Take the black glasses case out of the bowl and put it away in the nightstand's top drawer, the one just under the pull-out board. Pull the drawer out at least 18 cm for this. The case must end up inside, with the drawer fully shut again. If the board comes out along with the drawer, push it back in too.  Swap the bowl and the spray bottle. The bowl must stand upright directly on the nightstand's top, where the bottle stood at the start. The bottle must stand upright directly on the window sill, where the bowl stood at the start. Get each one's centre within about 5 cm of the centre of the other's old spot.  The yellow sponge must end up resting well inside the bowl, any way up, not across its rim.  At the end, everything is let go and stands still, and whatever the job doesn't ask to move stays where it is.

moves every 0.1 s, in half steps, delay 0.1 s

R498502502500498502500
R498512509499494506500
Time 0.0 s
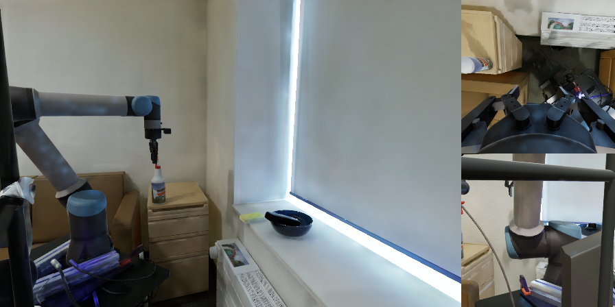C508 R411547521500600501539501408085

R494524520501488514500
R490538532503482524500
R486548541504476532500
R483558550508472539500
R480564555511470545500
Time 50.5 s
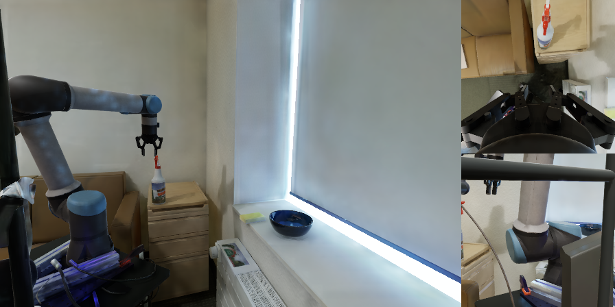C508 R394542551492599512597504524048

hold
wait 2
R502496512498500498500
R507490546496500499500
R508484594491502498500
R504486640489504498500
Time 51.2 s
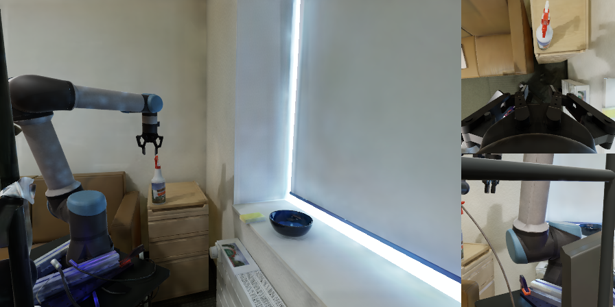C508 R395540556493599511597504524048

R492498673489504496500
R475516690489504494500
R459536691489504494500
R448548675491504494500
R449550638493502495500
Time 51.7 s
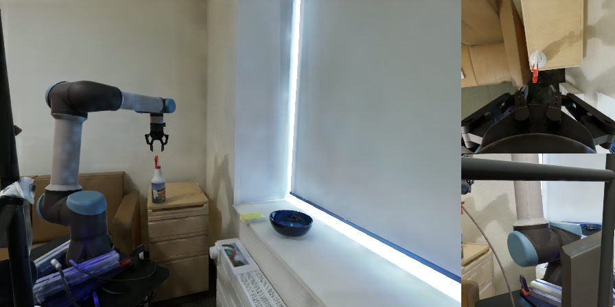C508 R390542596498600503598502521048

R462538589495500495500
R481520538
R494508509
hold
hold
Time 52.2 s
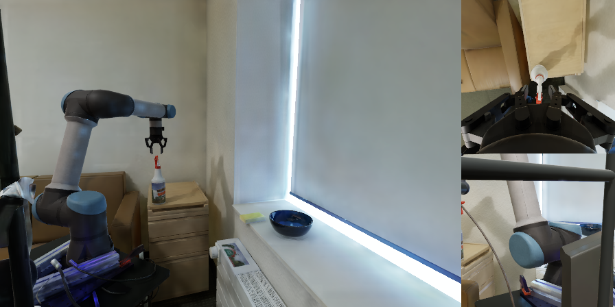C508 R384548611500600500598500520048

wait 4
R504512501
R511522502
R511522502
R506524501
R502528500
R502536500
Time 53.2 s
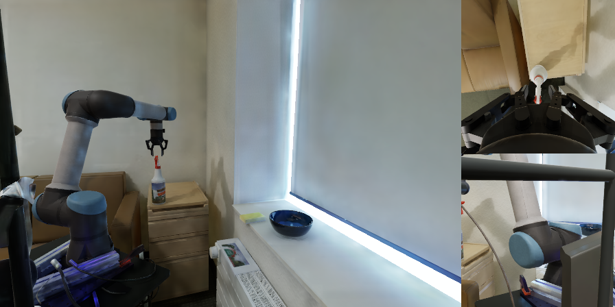C508 R385552611500600500598500520048

R502536500
R502530500
R502528500
R502528500
R502530500
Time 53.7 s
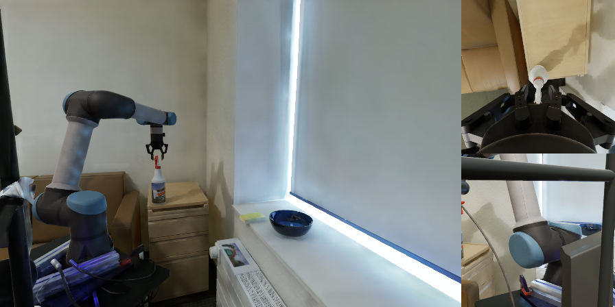C508 R385559611500600500598500520048

R502528498
R502524500
R502522500
R502518500
R502518498
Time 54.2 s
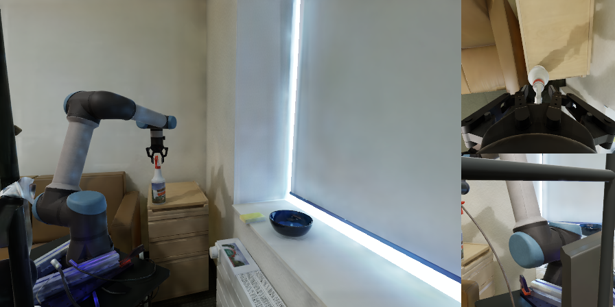C508 R385564611500600500598500520048

R502518498
R502516500
R502512500500500500460
R502508500500500500460
R502506500500500500460
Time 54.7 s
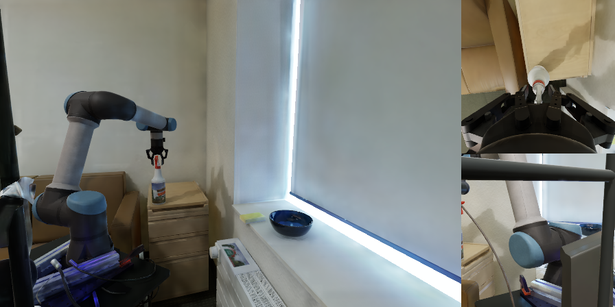C508 R385566611500600500598500520039

R502504500500500500469
R502504498500500500470
R502502498500500500470
R502496498498500500471
R502492498
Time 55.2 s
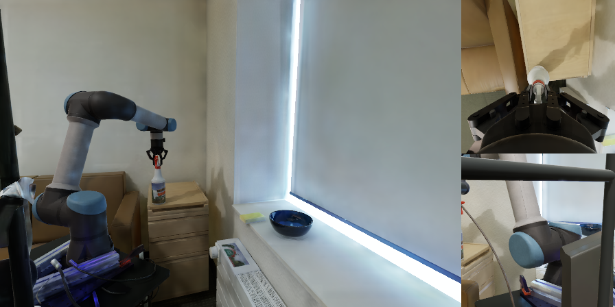C508 R385566611500600500598500520029

R502480500
R502472500
R502476502
R502486500
R502492502502500500473
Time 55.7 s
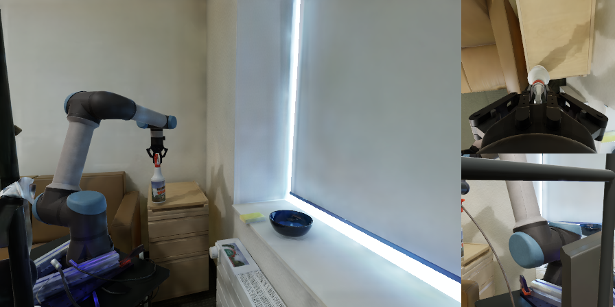C508 R385563611500600499598500520027

R502494502502500500474
R502494500502502500474
R502494500502502500475
R502496500
hold
hold
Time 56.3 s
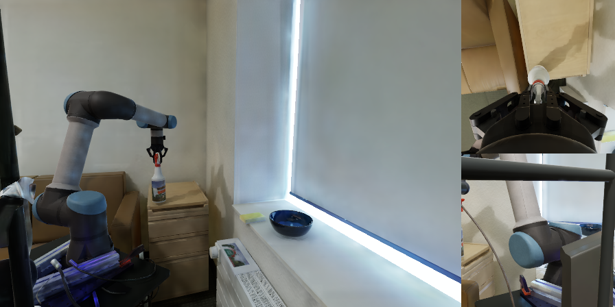C508 R386563611500600500598500520026

hold
R516498511
R565496541500510500490
R626496574500520500490
R677500592500528500490
R693508585500528500490
R677514564498524500490
